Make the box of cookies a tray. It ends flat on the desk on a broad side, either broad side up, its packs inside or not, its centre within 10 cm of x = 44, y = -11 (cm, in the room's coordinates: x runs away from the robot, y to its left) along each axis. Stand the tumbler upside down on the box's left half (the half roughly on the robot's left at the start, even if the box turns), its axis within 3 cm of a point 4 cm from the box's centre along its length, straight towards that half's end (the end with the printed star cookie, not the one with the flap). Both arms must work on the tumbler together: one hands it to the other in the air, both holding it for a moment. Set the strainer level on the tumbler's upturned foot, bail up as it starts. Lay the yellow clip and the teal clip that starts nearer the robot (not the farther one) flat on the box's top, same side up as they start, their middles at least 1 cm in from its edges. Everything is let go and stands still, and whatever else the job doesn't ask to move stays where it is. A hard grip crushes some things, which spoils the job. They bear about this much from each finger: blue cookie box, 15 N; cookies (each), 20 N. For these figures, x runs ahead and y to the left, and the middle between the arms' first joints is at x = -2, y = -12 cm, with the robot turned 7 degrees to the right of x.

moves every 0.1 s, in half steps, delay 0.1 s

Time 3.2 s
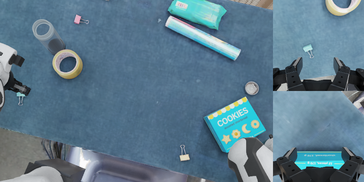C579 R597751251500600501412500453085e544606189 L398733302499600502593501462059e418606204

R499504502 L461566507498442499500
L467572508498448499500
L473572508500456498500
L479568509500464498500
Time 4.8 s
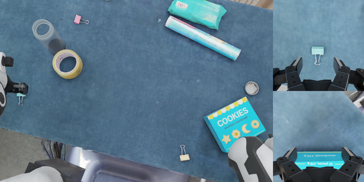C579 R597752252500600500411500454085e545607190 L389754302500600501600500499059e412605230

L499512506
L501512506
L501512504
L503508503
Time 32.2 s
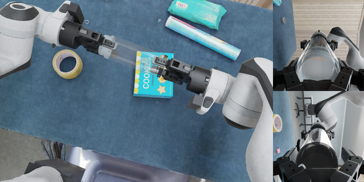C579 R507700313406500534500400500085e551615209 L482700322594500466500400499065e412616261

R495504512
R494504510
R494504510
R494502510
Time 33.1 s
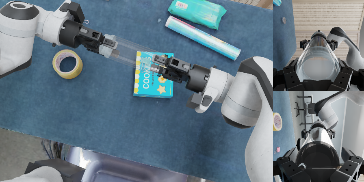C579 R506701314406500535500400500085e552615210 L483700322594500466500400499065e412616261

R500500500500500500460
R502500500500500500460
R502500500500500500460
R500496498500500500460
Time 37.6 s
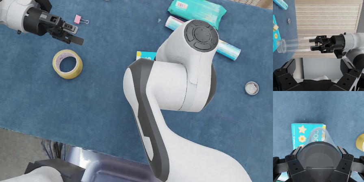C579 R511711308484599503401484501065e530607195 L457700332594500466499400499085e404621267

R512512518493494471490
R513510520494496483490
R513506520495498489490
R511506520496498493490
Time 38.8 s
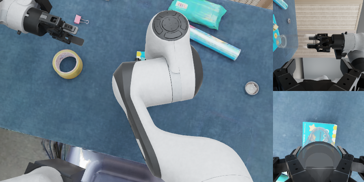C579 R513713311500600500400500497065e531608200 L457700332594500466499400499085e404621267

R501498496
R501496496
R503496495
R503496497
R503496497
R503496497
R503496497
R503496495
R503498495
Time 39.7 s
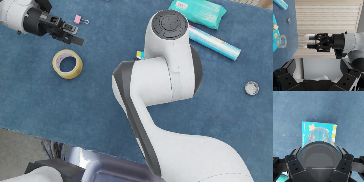C579 R513713311500600499400500497065e531609201 L457700332594500466500400499085e404621267

R503500495
R501502498
R501504498
R501504496
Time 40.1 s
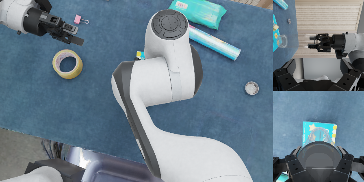C579 R513713311500600500400500497065e531608200 L457700332594500466500400499085e404621267

R501514494
R498524492
R498534490
R496538493
R496532499
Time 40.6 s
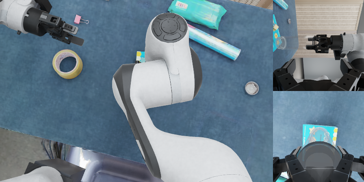C579 R513715308501600498400501497065e531608200 L457700332594500466500400499085e404621267

R497522505
R496514509
R495508514
R495508514
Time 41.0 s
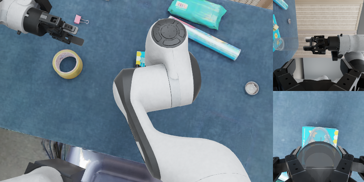C579 R513718307501600498400501497065e531608200 L457700332594500466500400499085e404621267

R495508514
R497508513
R496510511
R498508509502500501520
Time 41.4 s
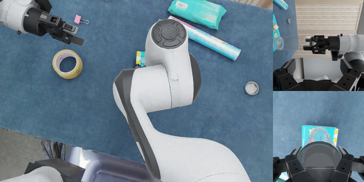C579 R513718308501600499400501497065e531608200 L457700332594500466500400499085e404621267

R497508505502500500520
R497504503500500500520
R498504500500500500513
R498478499498500500505
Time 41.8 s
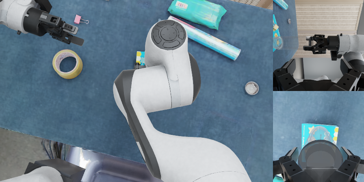C579 R513719309501600501400501497082e531608201 L457700332594500466500400499085e404621267

R498452499
R510412500
R523378495
R551398490497494503500
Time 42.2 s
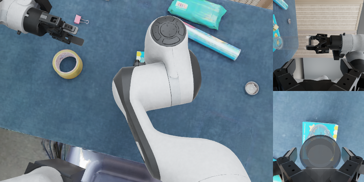C579 R514714310502600501400502498085e531608199 L457700332594500466500400499085e404621267

R572430485497490503500
R590470481495486505500
R567494480493488506500
R565510481494488508490
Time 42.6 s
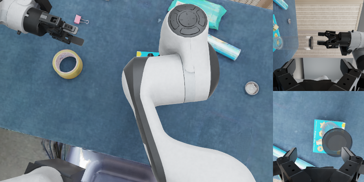C579 R524703311504600503400504496085e530607195 L457700332594500466500400499085e404621267

R565518481494488508490
R574522481496486507493
R556518485496488507500
R559526490498488509500
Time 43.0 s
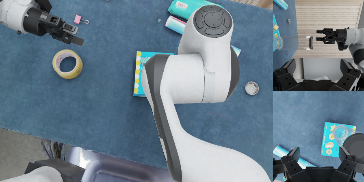C579 R535705310504600501400504492075e532607195 L457700332594500466500400499085e404621267

R560534494500486508500
R571542496500486508500
R554534493499488506500
R558538495499488506500
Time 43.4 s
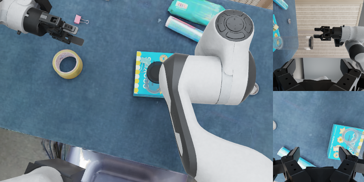C579 R545709309503600500401503488075e534607196 L457700332594500466500400499085e404621267

R563540496499486504500
R573546497499486504500
R559536496499488504500
R565540497500486502500
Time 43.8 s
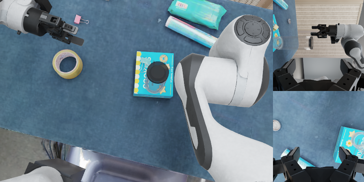C579 R555715309501600500401501485075e537608199 L457700332594500466500400499085e404621267

R569540498500486502500
R580546498500484502500
R561536496499486502500
R565538497499486502500
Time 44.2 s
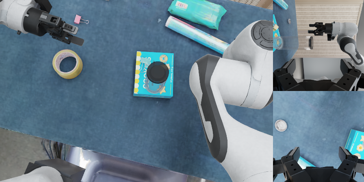C579 R564720309501600500402501481075e541609202 L457700332594500466500400499085e404621267

R568540500500486502500
R579544502500484502500
R564534503500488502500
R569536504499488502500
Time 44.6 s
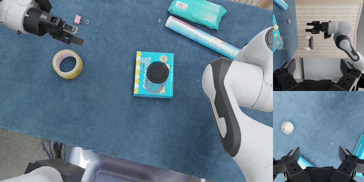C579 R574726308501600500403501477075e545611204 L457700332594500466500400499085e404621267

R572538508500486502500
R582542507500484502500
R565532507501486504500
R569536506499486504500
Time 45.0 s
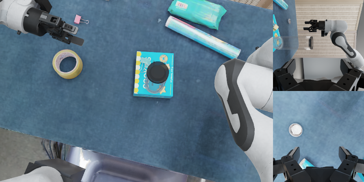C579 R584732307502600500404502474075e549613208 L457700332594500466500400499085e404621267

R574540509500486502500
R584544509500486502500
R566536509500488502500
R561548508500488502500
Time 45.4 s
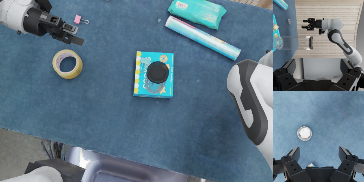C579 R593737307501600500405501470075e554616211 L457700332594500466500400499085e404621267

R554554510500488502500
R551558508500488502500
R547556509501488504500
R537538508501490504500
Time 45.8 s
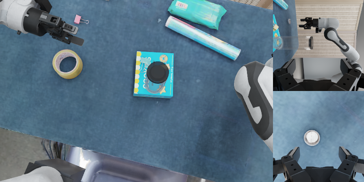C579 R600744307501600500406501467075e559620214 L457700332594500466500400499085e404621267

R529532508500492502500
R522528507500494502500
R516526508500494502500
R516526507
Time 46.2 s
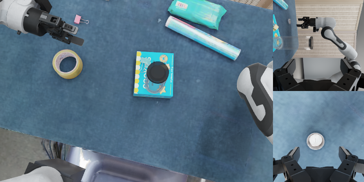C579 R603750307501600500406501466075e562623217 L457700332594500466500400499085e404621267

R516524507
R516522507
R516522507
R515520505
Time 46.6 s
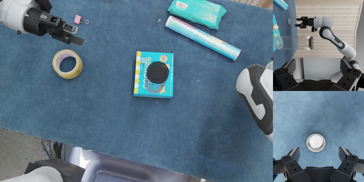C579 R603753307500600500406500466075e563624219 L457700332594500466500400499085e404621267

R514516505
R514510505
R514504505
R512502505
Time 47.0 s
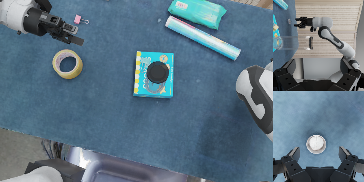C579 R604756307500600500406500466075e564626219 L457700332594500466500400499085e404621267

R512500505
R509502504
R507502503
hold
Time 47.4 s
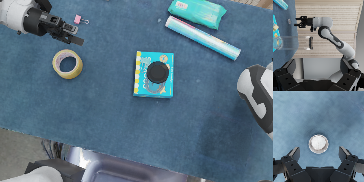C579 R605756308500600500407500464075e565626220 L457700332594500466500400499085e404621267

hold
hold
hold
R498498499
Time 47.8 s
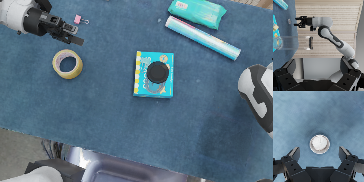C579 R606756308500600500407500463075e565627220 L457700332594500466500400499085e404621267

R498498499
R498498499
R498498499
R498498499
R498498499
R496520499
R496544501
R496566501
R499580504
R502564508
R504542509
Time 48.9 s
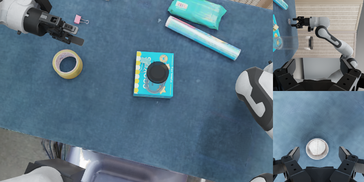C579 R604763307498600499407498463075e567629222 L457700332594500466500400499085e404621267

R507520511
R507506513503500495500
R507502511503500495500
R504502509503500495500
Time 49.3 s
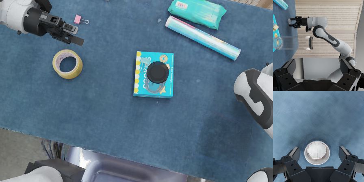C579 R605767307498600499407498464075e568632224 L457700332594500466500400499085e404621267

R503506505
R502506501
R502506500499500496460
R501504498500500498460
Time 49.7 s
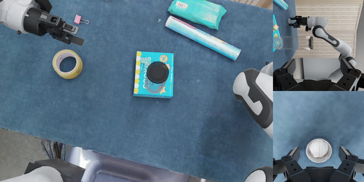C579 R605767309499600500407499463073e568632225 L457700332594500466500400499085e404621267

R501500498500502498460
R500498498500502500460
R500496498500502500460
R500496498500500500460
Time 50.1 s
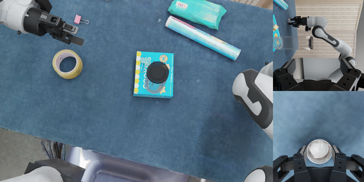C579 R605768309500600500407500463045e568632225 L457700332594500466500400499085e404621267

R498468499500500500460
R496442499500500500460
R477402497
R454370494
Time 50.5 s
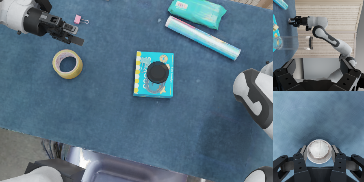C579 R606765309501600501407501463045e567631224 L457700332594500466500400499085e404621267

R418360491
R389362483
R371372477497502505490
R364382470495502505490
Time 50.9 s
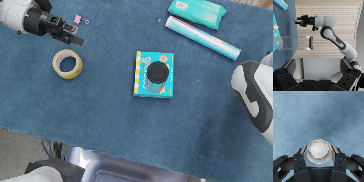C579 R598748312502600502407503463045e560623218 L457700332594500466500400499085e404621267

R365388468495502505490
R369390467495502505490
R371390469497502505490
R371390469497502505490
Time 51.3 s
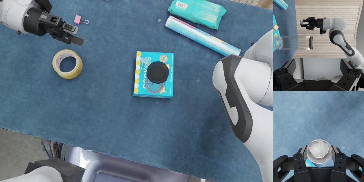C579 R580732312503600501407503463045e549615211 L457700332594500466500400499085e404621267

R374390470497502505490
R374392470497502507490
R374392470497500507490
R374394470497500505490
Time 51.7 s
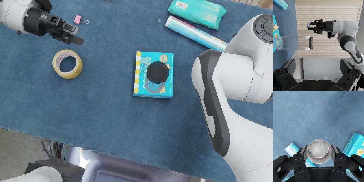C579 R563716312502600502407503463045e541610202 L457700332594500466500400499085e404621267

R374396472497500505490
R371396475495502505490
R378416479496502507490
R385436482496500507490
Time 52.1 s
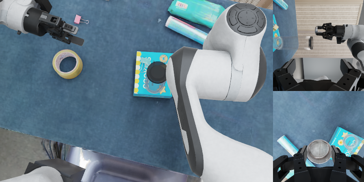C579 R546702311503600502407504463045e534607195 L457700332594500466500400499085e404621267

R391454482496500507490
R393476482496500507490
R391488482496500507490
R394496484494500508490
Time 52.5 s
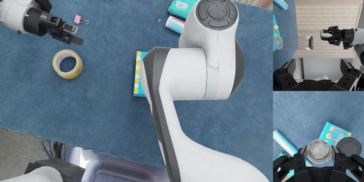C579 R531695311503600503407504464045e530606192 L457700332594500466500400499085e404621267

R416498483494500508490
R430510483493500506490
R445520486493500506490
R452526487493500506490
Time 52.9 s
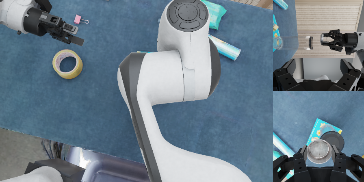C579 R520696311503600503407504464045e529606192 L457700332594500466500400499085e404621267

R458528489493500506490
R469530491495500505490
R477528491
R484528492
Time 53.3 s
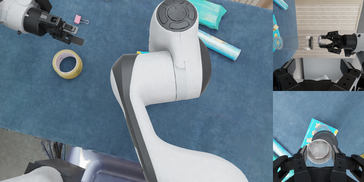C579 R516699310502600501407502464045e529607194 L457700332594500466500400499085e404621267

R486528491
R486528491
R486528491
R486522491
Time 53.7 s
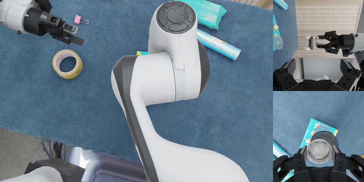C579 R515702310501600500407501464045e529607195 L457700332594500466500400499085e404621267

R488516493
R488510493
R488508493
R490506492
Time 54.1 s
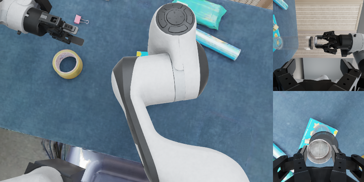C579 R515704310501600500407501464045e529607196 L457700332594500466500400499085e404621267

R490506492
R490506492
R492504494
R497502497
hold
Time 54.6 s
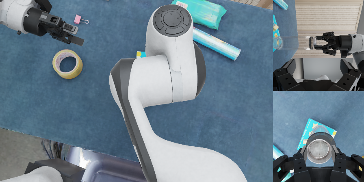C579 R513705309501600500407501464045e529607196 L457700332594500466500400499085e404621267

hold
hold
R500498498500500502530
R500498498500500502530
R501496498500500502530
